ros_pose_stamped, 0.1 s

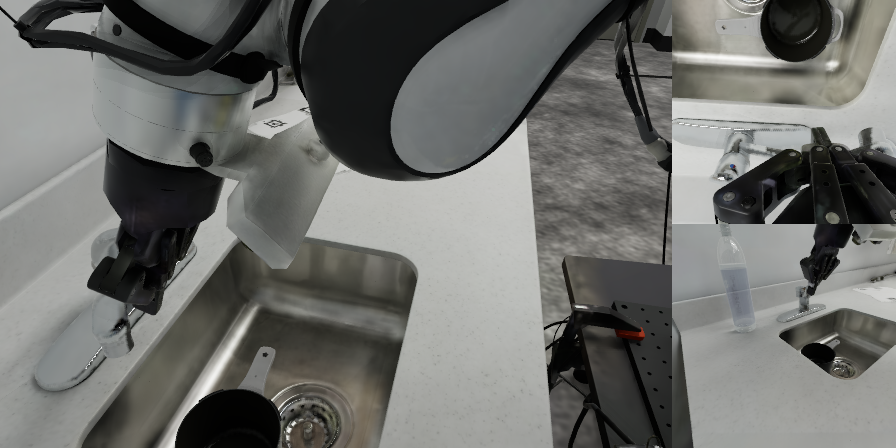R 667 209 131, 34 0 -94, 0 100 0, 0. Camera 452 448 406, 18 -80 -58, -97 -23 0
pose: {position: {x: 0.6669, y: 0.2089, z: 0.1312}, orientation: {x: -0.002, y: 0.985, z: 0.001, w: 0.172}}
gripper: {position: 0.0000}

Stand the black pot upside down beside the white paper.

pose: {position: {x: 0.6623, y: 0.2052, z: 0.1308}, orientation: {x: -0.002, y: 0.985, z: 0.000, w: 0.173}}
gripper: {position: 0.0001}
